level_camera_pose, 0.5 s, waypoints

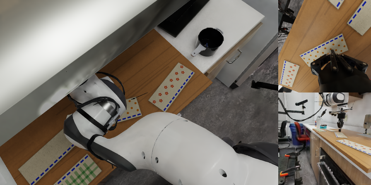R -154 828 248, 1 100 0, -98 0 19, 0. Camera 907, 0 93 38, 100 0 0
R462707312501600500402500519000

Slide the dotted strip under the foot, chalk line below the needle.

R462707311501600500402501518000
